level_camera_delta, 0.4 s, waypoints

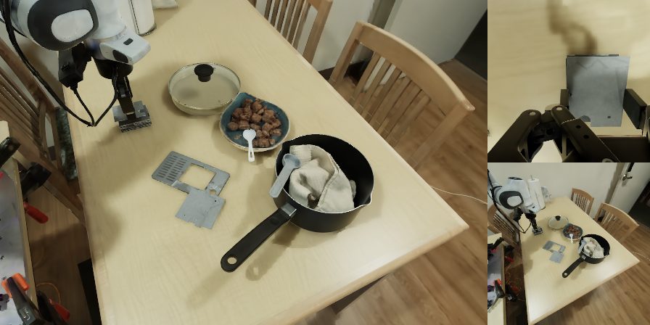R -270 535 581, -1 100 1, -37 -1 93, 58. Camera 586, 3 79 61, 100 -4 0

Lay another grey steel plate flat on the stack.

R504510505500499499488
